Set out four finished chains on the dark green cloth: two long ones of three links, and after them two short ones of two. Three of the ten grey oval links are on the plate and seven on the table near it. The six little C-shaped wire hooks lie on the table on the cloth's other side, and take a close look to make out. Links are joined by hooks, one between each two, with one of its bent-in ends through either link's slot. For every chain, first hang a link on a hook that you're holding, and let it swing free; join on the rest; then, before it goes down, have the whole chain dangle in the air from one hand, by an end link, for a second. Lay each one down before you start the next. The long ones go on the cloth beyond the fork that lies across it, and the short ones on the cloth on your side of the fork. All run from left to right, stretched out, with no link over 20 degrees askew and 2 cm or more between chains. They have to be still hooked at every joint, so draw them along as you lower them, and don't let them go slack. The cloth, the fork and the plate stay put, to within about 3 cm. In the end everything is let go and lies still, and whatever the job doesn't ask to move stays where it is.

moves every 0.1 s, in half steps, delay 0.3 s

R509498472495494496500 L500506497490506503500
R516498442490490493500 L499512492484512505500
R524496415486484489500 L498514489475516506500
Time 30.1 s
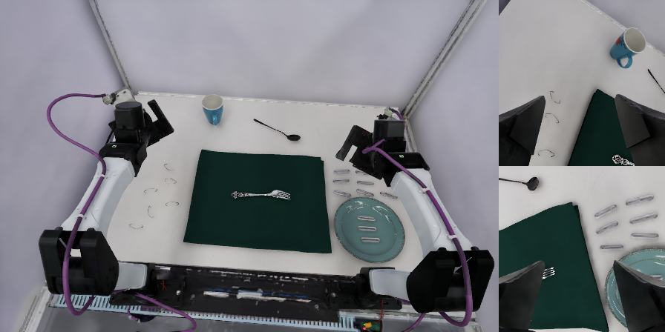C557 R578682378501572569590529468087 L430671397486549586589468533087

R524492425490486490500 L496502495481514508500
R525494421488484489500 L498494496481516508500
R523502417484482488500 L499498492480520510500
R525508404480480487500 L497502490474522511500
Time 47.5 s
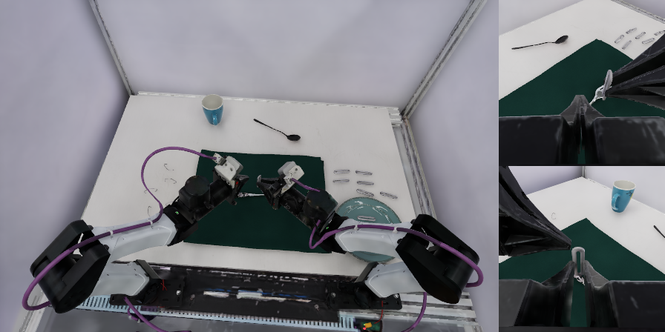C557 R508684361428502570570500572012 L500685365569514571572500430000

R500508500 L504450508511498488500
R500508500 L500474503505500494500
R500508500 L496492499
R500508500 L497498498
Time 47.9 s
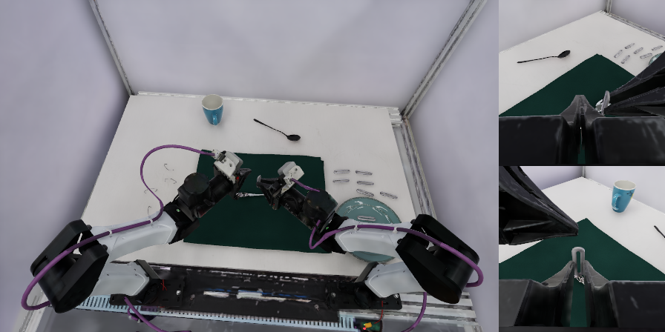C557 R508684361428502570570500572012 L502677367569505572572500431000

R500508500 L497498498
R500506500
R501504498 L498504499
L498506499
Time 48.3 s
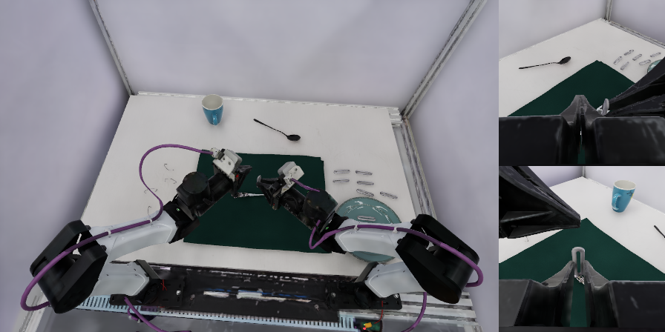C557 R508684361428502570570500572012 L502675367569502573573500431000

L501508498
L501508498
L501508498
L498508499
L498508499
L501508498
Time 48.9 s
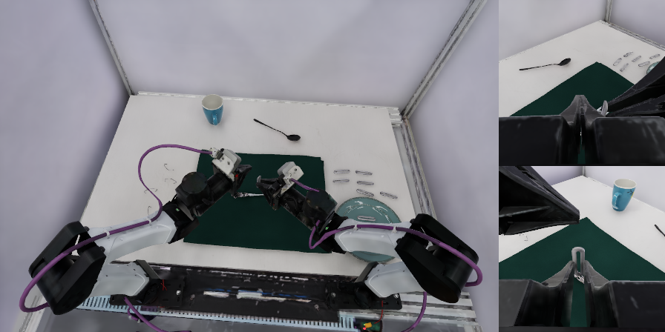C557 R508685361428502570570500572012 L502674367569501573573499431000

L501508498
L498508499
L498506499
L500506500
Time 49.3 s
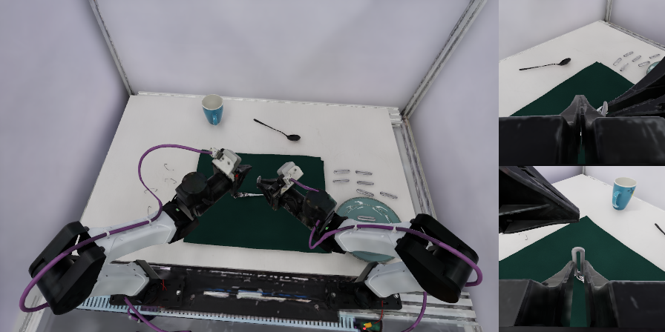C557 R508685361428503570570500572012 L502674367569502573573499431000

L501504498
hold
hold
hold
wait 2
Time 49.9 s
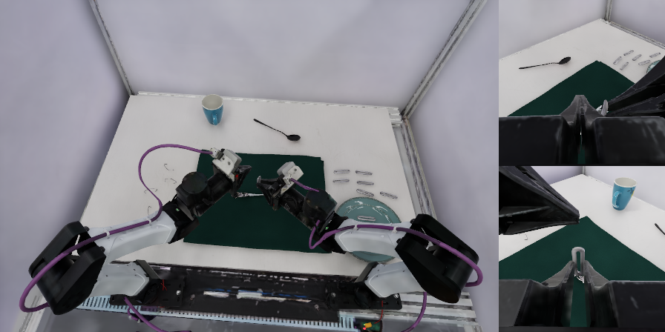C557 R508685361428503570570500572012 L502675367569502573573499431000

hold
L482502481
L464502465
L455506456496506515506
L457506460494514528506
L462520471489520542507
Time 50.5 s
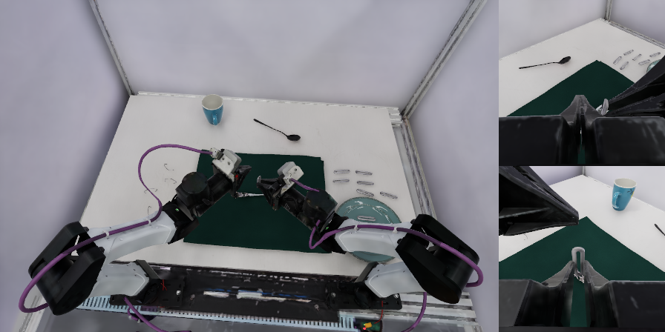C557 R508685361428503570570500572012 L501675366569503573573499431000

L462536477483524552505
L461540478483528555505
L459544474483532555505
L452548474483534555505
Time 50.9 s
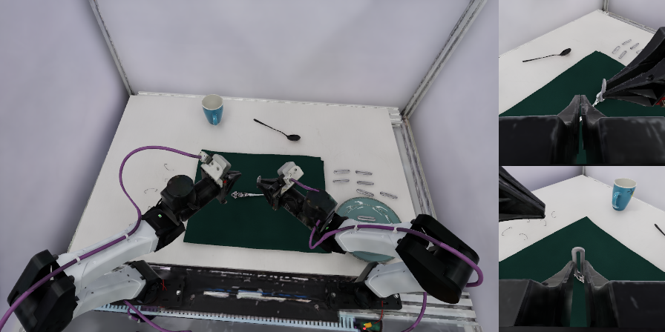C557 R508685361428503570570500572012 L494673361571510570570504428003

L451550473483536555505
L448550476485536554500
L448552479483538552500
L446560482482538554500
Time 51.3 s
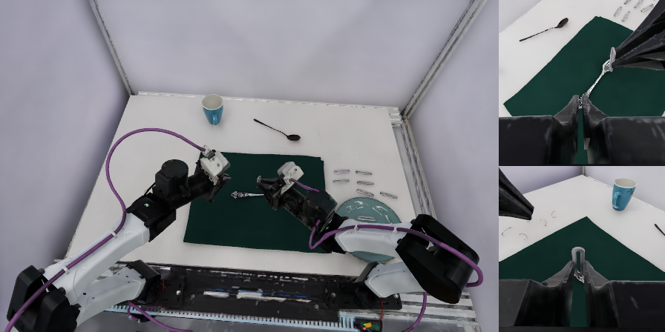C557 R508685361428503570570500572012 L486678360572533561560513421005

L443562482480538553500
L442560484483538550505
L441558485483540550505
L438558489484540548505
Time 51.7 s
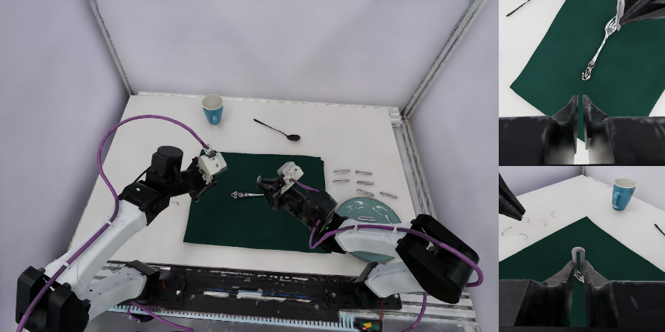C557 R508685361428503570570500572012 L476685359567557547545520413007

L439556491484540548500
L438556493484538548500
L436558495484536548500
L433558499485534549500
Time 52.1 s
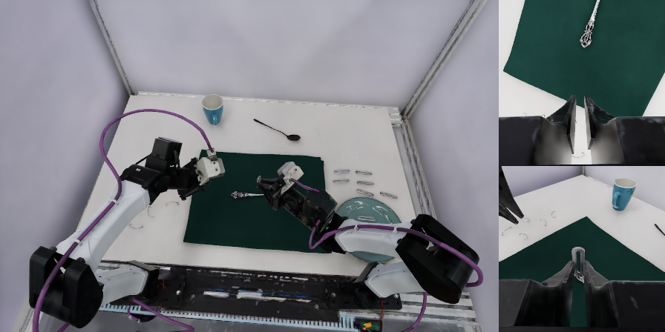C557 R508685361428503570570500572012 L468692360559573535529521407012

L430558503484534551500
L431556505486534552505
L431556508486534552505
L432554507486532552505
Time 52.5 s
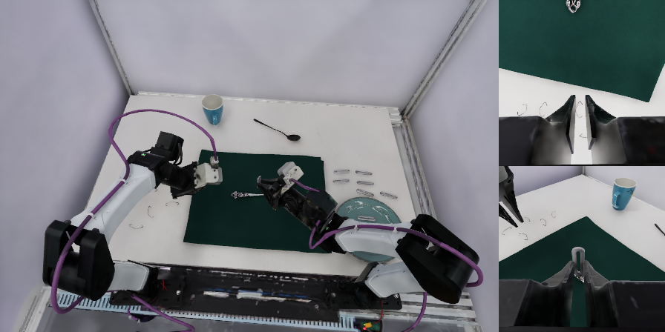C557 R508685361428503570570500572012 L458702360543588519509516402012

L432554507485530554500
L437550507485530554500
L442548507483530552500
L458532503487524540500
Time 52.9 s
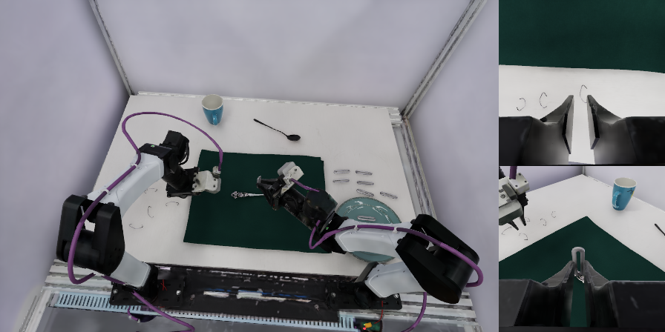C557 R508685361428503570570500572012 L451710362527596509494511401017

L469528501489520527507
L477526498492514517507
L480530497493512512505
L481534496493510510500
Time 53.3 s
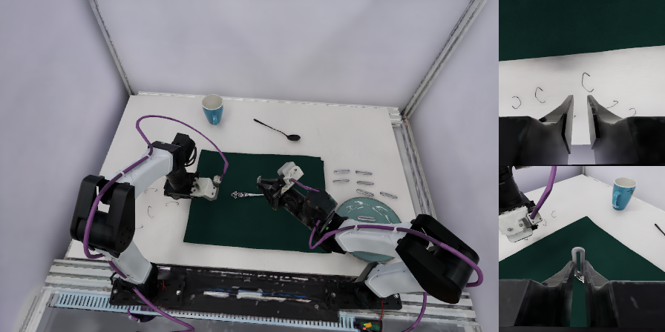C557 R508685361428503570570500572012 L444717364507600502483504402019

L482536491493508510500
L481536488491506508500
L481534486490506507500
L480534487490506507500
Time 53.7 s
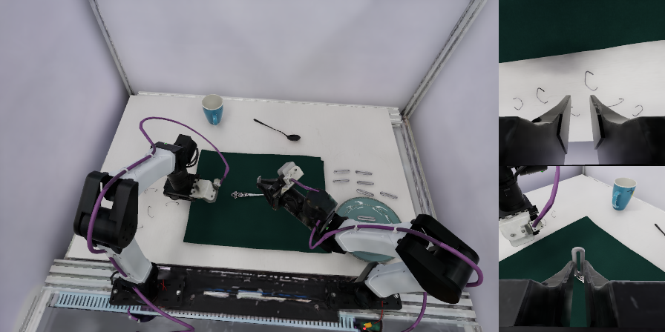C557 R508685361428503570570500572012 L443720366503600503478503402024

L479534484490506507500
L482530484490504507500
L484524481490504507500
L486518482491504506500
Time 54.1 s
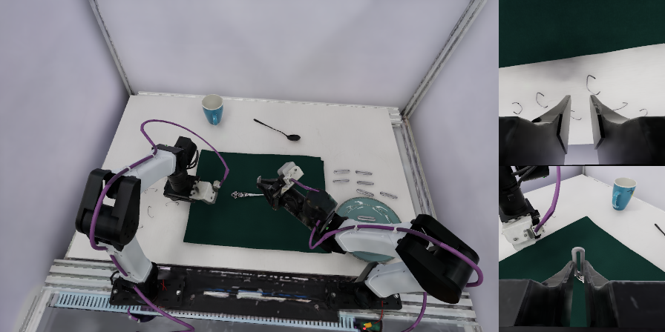C557 R508685361428503570570500572012 L442723366502600503478503403024

L486516479489504504500
L486516479489504504500
L486516479488504506500
L490514480489504504500
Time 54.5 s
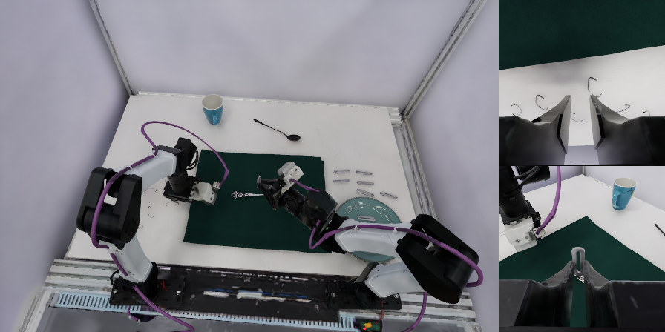C557 R508685361428503570570500572012 L441724367502600503477503403024

L494510485492502504500
L496504489
L496500492
L498500493
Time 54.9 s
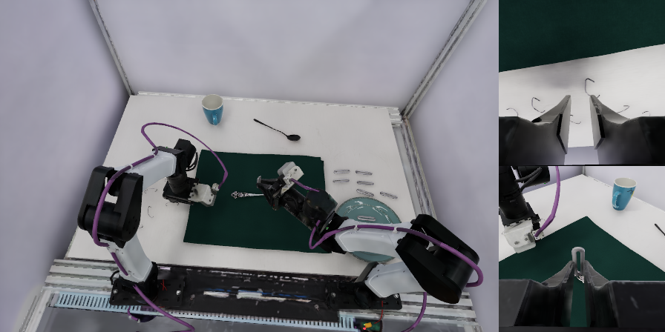C557 R508685361428503570570500572012 L440725366501600501476501403024

L499500494
hold
hold
hold
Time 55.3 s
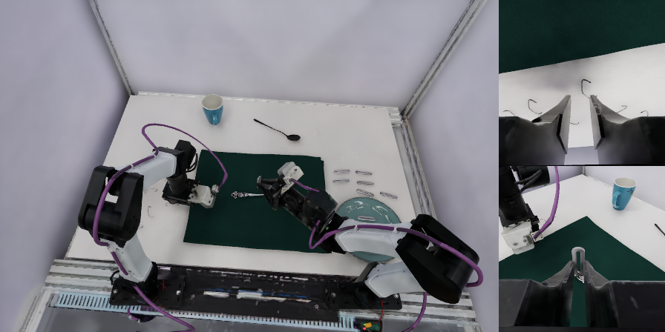C557 R508685361428503570570500572012 L440726365500600499476499403024

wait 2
L498506499
L498512499
L498512499
L499510504
L500508507
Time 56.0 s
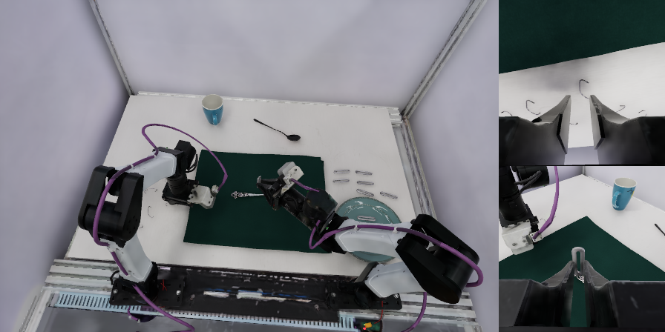C557 R508685361428503570570500572012 L440726364499600498476498403024

L500506510
L500506510
L500502513
L503502512
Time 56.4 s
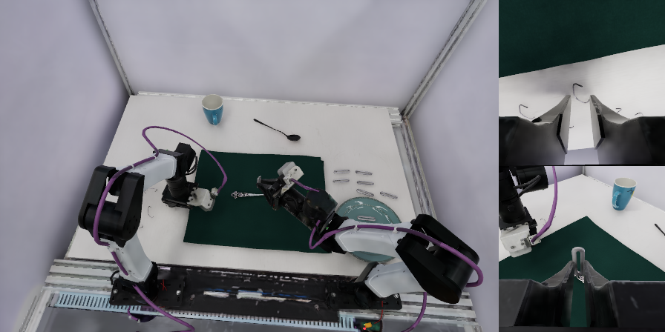C557 R508685361428503570570500572012 L439727362499600497476496403024

L502506511
L502510511
L503512510
L501512508
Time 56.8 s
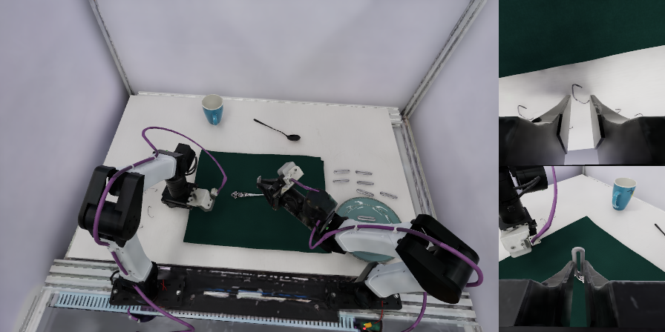C557 R508685361428503570570500572012 L439728362499600497476497403024

L503510510
L501508508
L501504508
L502504507
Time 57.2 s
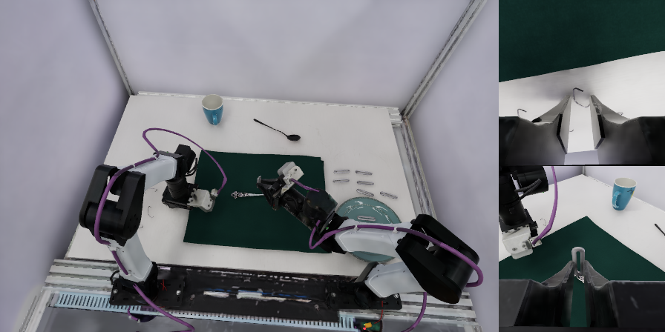C557 R508685361428503570570500572012 L439729363499600497476497403024

L501504506
L501504506
L501504506
L501504506
L501504506
L501504506
L501504506503500500494
L501504506503500500494
L501504506501500498488
L500504503500500500490
L500504500500500500491
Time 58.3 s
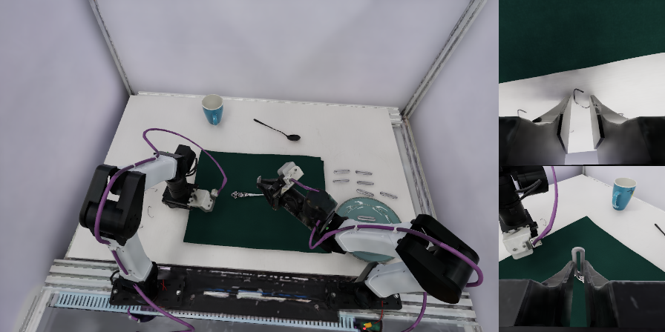C557 R508685361428503570570500572012 L439729363499600498476498403019

L500504500500500500494
L500504500500500500495
L502504501
L502504504
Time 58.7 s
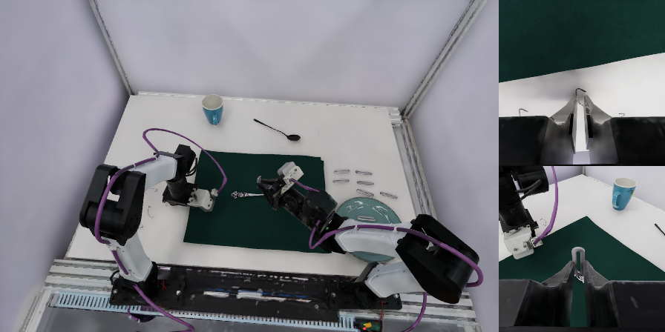C557 R508685361428503570570500572012 L439729363499600498476498403005

L502504504
L502504507
L504504505
L502504504
L502504504
L504504505
L504504505
L504504505
L502504504
L502504504
L504490505
L504476505
L506460505506492485500
L510444507511486473500
L520428507514480458500
L530416503517476450500
L547416498517478445500
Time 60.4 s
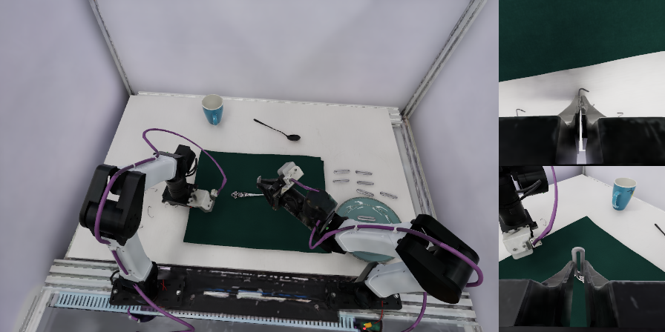C557 R508685361428503570570500572012 L438729363501600498478498402001

L556420489515476444500
L563426483511476443500
L568428479509476442500
L573424483510476440500
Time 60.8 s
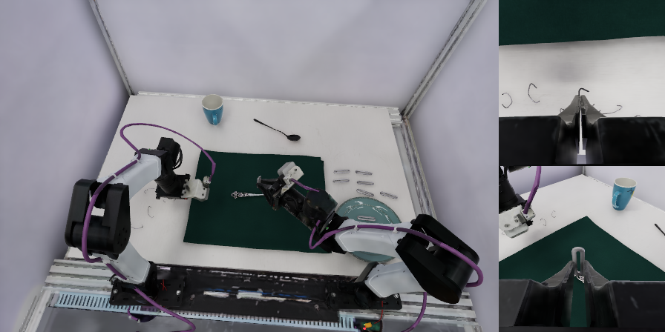C557 R508685361428503570570500572012 L440719365520597510491512401001

L578422484510474440500
L582420487513474440500
L586418492516474439500
L589416495517474438500
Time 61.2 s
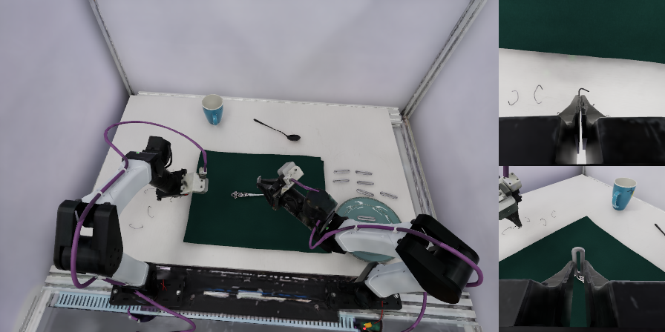C557 R508685361428503570570500572012 L447711362539590517506516402001

L594414498520476437500
L600410500520478437500
L600408503520478437500
L598406506520478437500
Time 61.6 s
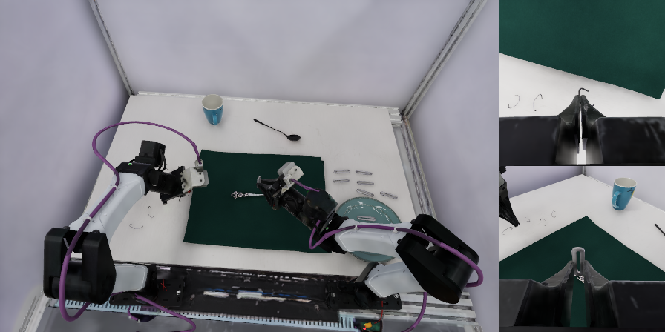C557 R508685361428503570570500572012 L454705360553580529522519404001

L598406506521476436500
L596406510521476436500
L594404511523476437500
L587400521524472438500
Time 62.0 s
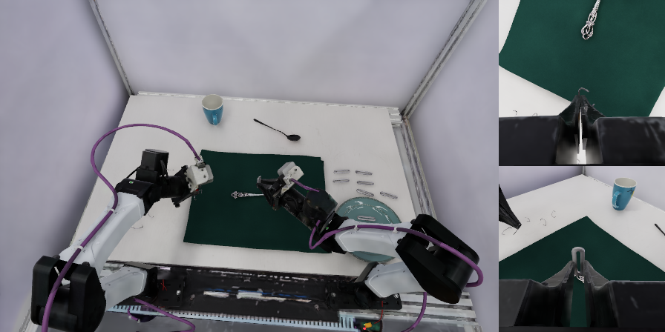C557 R508685361428503570570500572012 L467697358566562543540519410001

L582400524524470438500
L577398528527468438500
L573396530528466436500
L567394533529464435500
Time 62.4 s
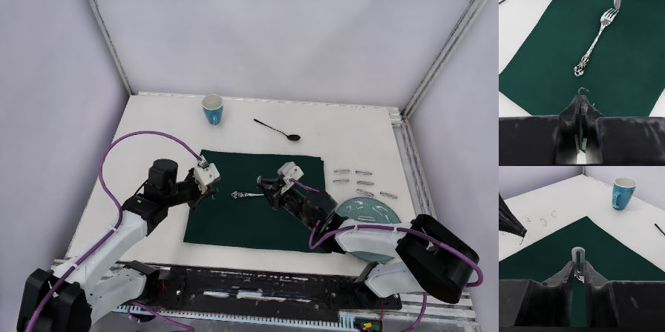C557 R508685361428503570570500572012 L478693357573546551551513415001

L563394535531464433500
L542406534525472447500
L535408534523478457500
L530408533521484466500
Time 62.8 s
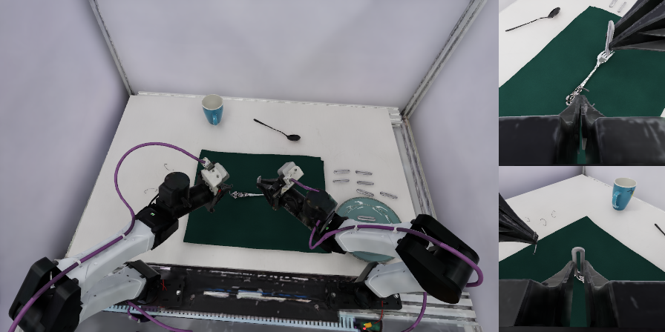C557 R508685361428503570570500572012 L489688358574527562562507422001

L535416529517490470500
L539420525517494475500
L538412523517496475500
L536404522519496474500
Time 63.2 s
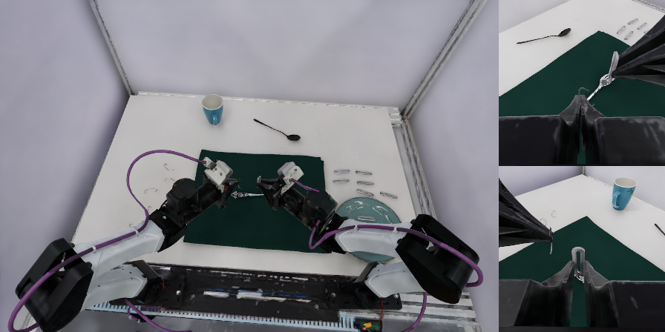C557 R508685361428503570570500572012 L494687362569516570571502429001

L534408518518498476500
L532414517517498478500
L532416517516498479500
L529418515516500479500
